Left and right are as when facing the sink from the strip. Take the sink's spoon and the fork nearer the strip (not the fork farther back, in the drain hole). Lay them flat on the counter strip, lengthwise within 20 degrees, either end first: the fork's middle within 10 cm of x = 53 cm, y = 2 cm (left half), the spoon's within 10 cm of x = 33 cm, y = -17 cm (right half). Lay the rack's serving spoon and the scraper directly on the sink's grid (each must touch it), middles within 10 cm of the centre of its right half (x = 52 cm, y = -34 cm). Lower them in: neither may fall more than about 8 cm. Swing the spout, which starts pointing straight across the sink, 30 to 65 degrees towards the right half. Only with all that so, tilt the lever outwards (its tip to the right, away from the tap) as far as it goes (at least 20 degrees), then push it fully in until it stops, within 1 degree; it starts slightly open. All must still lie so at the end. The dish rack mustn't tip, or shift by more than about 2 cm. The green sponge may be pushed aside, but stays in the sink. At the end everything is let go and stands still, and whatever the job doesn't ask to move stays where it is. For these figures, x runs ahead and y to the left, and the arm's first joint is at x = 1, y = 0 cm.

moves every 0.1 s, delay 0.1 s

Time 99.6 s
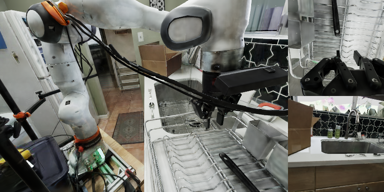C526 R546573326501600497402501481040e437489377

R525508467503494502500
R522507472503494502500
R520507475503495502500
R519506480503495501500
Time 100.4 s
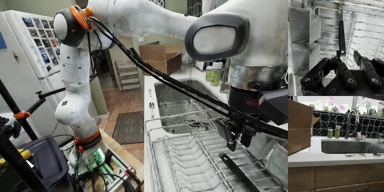C526 R554578311500600496403499478040e452496377

R511500495505496500500
R510500497505496500500
R510499497505496500500
R510500497505496500500
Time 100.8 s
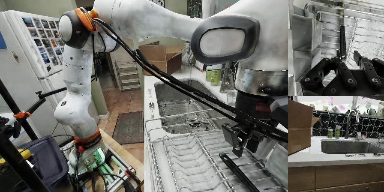C526 R556579308499600495403498477040e455498376

R509499499505496500500
R507499501505496500500
R506498504505496499500
R505497505506497499500
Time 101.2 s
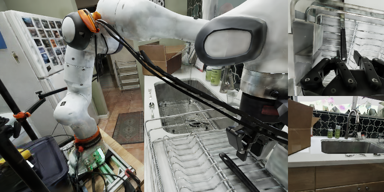C526 R556580307499600495403498476040e457499375

R505496506506497499500
R505496505506497499500
R504497503504497499500
R503498502502498500500
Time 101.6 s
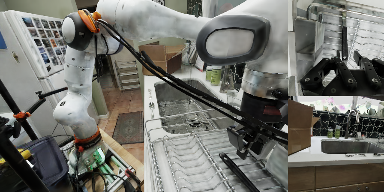C526 R557579308500600499403500474040e458500375

R502500501
R501501502
hold
hold
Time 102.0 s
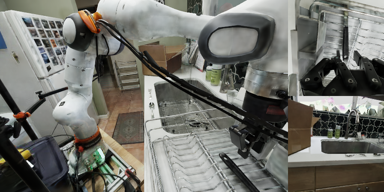C526 R558579308499600500404499473040e458500374

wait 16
R499512493500499500500
R499525486500497500500
R499528484500496500500
R501536482500496499500
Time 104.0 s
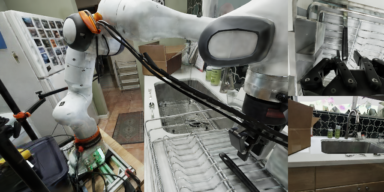C526 R556583305499600499404498472040e459501373

R504537484501496499500
R505536486501496499500
R506528490501496499500
R506524494501497498500
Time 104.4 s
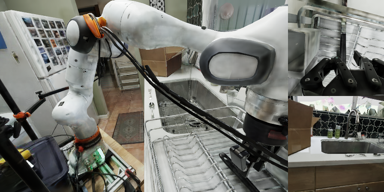C526 R556590302498600499405498470040e461503373

R506521497501498498500
R506520498
R505519499e501503491
R505519498e501502490
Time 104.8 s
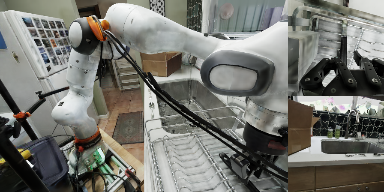C526 R557595302499600500405499469040e463504371

R504518497
R502516496
R501515497
R502513498
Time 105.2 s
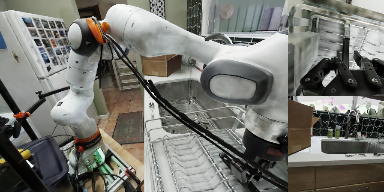C526 R557598302499600501405500470040e463504370

R502511498
R502509497
R502508496
R502508496
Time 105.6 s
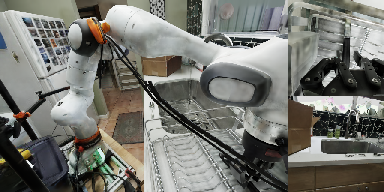C526 R557599302500600501405500469040e463505370

R501507496499498500460
R501505497499498500460
R501502499499499500463
R500500500500499500472
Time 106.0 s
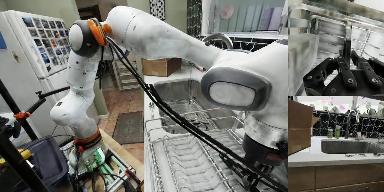C526 R557601301500600500405500468020e463505370

R500499501500500500480
R500499501500500500480
R500499501500500500480
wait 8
R498492507502500501490
R496485514505500501490
R492477525508500503490
R488470534511500504490
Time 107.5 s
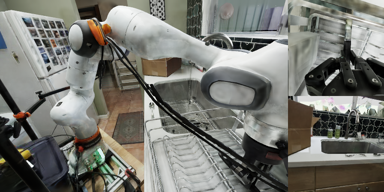C526 R557600304498600502406499467019e462504370

R486466541513501504490
R486465544514502504490
R486465547515503504490
R486465549515503504490
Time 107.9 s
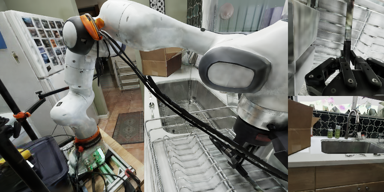C526 R552590317493599516406499465019e458500371

R487466548514503503490
R487468548513503503490
R489474539511504503490
R488480541509504503490
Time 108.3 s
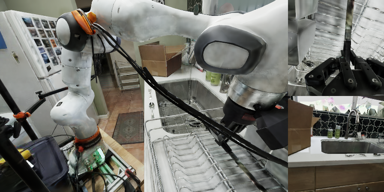C526 R549582327490596525406499465019e454498372

R486485544508504502490
R486489540507504502490e477486504
R484486544506503501490
R482483545504503501490
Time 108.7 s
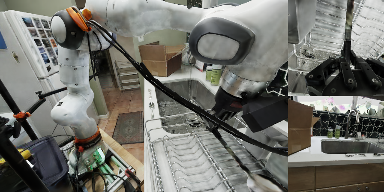C526 R546579340489595530406500465019e449494373

R480482541503503501490
R483478541501504500490
R486476542501504500490
R490475543500505500490
